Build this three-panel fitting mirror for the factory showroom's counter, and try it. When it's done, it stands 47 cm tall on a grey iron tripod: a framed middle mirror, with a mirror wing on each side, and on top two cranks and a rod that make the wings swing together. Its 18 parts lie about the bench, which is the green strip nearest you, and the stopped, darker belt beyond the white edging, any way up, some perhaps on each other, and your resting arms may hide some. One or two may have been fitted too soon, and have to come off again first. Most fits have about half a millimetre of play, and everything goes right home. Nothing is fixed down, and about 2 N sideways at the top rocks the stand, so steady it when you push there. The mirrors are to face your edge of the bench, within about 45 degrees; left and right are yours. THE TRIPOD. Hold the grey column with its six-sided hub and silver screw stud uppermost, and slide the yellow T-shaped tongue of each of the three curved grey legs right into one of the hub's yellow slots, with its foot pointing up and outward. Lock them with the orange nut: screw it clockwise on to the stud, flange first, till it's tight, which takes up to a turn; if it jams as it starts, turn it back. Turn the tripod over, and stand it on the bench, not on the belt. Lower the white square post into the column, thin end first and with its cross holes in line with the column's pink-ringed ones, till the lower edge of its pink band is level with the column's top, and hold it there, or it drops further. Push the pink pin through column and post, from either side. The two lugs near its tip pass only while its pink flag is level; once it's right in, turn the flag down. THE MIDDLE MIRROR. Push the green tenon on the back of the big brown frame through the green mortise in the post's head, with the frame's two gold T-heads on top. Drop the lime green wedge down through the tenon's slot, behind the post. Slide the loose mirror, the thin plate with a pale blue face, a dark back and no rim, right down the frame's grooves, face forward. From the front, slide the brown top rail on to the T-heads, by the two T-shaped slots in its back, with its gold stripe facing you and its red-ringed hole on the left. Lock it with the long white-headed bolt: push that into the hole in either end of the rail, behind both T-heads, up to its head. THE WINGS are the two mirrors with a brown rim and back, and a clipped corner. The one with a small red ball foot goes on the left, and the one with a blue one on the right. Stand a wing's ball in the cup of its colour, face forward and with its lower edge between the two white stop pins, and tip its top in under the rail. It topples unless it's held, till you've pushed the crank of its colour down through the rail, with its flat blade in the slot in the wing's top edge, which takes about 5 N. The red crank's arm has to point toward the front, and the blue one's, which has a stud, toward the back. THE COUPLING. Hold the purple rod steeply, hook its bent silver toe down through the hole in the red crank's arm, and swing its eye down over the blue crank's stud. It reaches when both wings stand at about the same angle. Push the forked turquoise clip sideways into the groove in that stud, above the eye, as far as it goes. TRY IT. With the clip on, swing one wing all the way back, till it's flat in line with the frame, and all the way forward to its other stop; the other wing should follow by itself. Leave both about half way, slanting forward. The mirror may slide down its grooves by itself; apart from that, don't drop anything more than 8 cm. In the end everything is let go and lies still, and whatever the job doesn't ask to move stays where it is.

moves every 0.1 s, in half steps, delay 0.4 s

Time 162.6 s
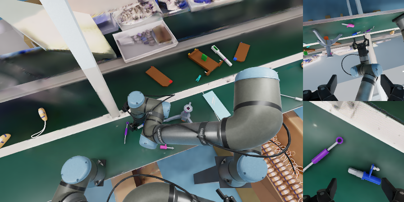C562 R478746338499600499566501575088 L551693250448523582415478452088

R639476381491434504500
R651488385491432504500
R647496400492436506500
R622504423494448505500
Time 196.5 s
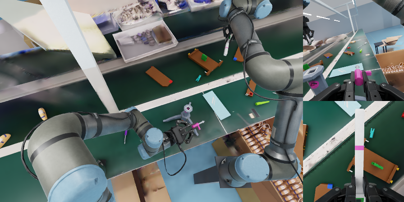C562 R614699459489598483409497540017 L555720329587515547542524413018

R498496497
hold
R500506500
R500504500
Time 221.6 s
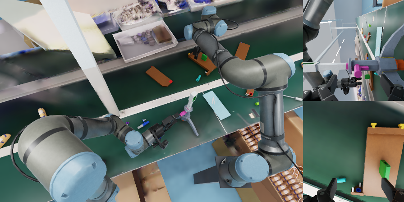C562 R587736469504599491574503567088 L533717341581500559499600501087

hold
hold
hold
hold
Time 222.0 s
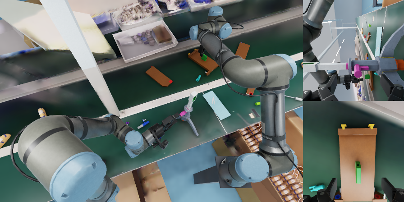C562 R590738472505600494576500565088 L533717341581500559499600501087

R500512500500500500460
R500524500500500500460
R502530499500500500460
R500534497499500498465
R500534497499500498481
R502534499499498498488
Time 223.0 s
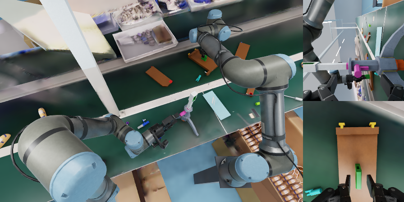C562 R591743472505600494576500565035 L533717341581500559499600501087

R500512500500500500465
R499508498500500500465
R500506497498500501481
R500506497498500501487
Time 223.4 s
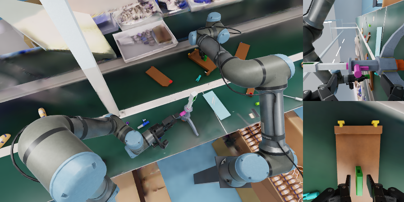C562 R591747472505600494575500566035 L533717341581500559499600501087

R500506497497500500487
R500506500499500498487
R502506499
R500506500
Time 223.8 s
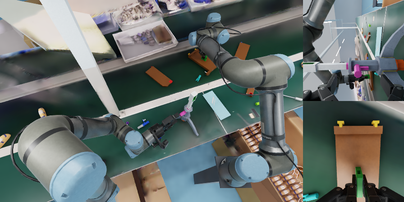C562 R591747472505600494575500566014 L533717341581500559499600501087

R500506500
R499506498
R499494498
R499482498
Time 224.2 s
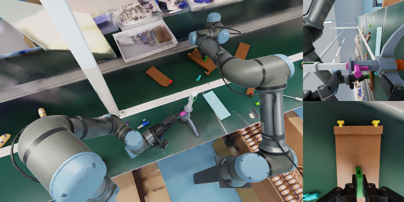C562 R591747472505600494575500566014 L533717341581500559499600501087

R499470498
R498460501
R500458503
R498472501
R498484501
R500494500
R500494500
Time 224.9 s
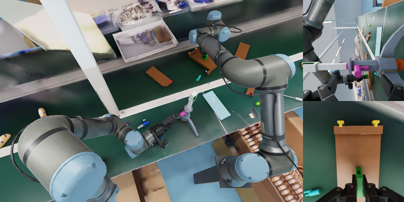C562 R591742472506600493575500566014 L533717341581500559499600501087

R498494501
R498496501
hold
hold
hold
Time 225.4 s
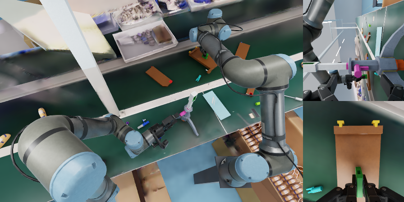C562 R591740472506600493575500566014 L533717341581500559499600501087

R497500500500502500490
R489498495500506500490
R478496486500514500490
R465494479499522498490
R454492474498530497490
R445490468498534497490
R439490460498538497490
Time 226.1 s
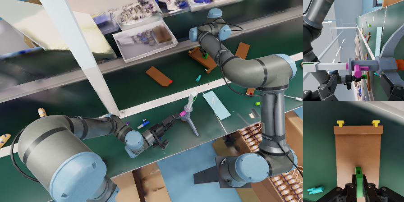C562 R589740471505600493577500563014 L533717341581500559499600501087

R434490454496542495490
R430488452497546492490
R428488446497550492490
R429488443497550492490
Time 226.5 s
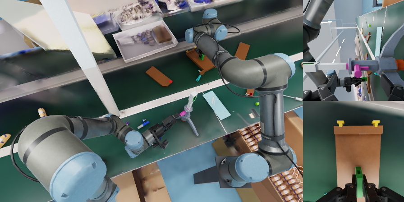C562 R580738466506599491588499547014 L533717341581500559499600501087

R430488442497550492490
R432488441496548491490
R436488440497548490490
R440488442497546490490
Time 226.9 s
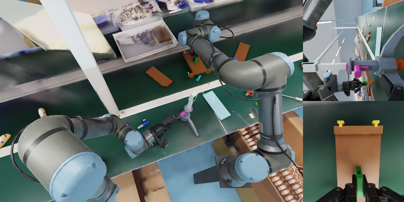C562 R567736456507599488598495518014 L533717341581500559499600501087

R448490446497542490490
R453490450499538491490
R463492455499532491490
R468494464498528494490
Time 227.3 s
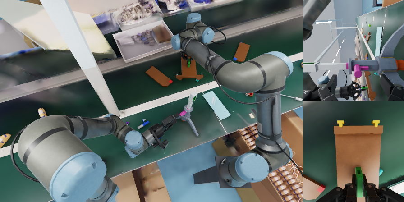C562 R556734446509598484599489488014 L533717341581500559499600501087

R478496474498520494490
R487498482498512497490
R495500489
hold
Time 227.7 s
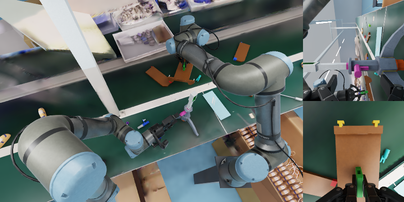C562 R548732438510598481593484468014 L533717341581500559499600501087

hold
hold
hold
R499500498500502500490
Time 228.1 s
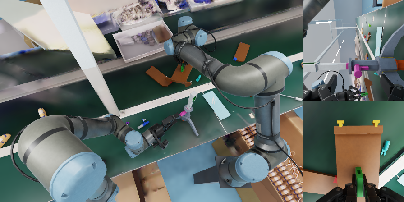C562 R546732436511597480591482463014 L533717341581500559499600501087

R491498491502508499490
R484496482500514497490
R476494470500522493490
R470492462499526491490
R465492452499534488490
R462490444499538488490
R460490438499542486490
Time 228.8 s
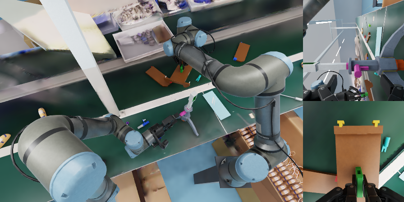C562 R544732433511597479588481457014 L533717341581500559499600501087

R457488435499544486490
R457488430500546483490
R459488426500548483490
R460488425500548483490
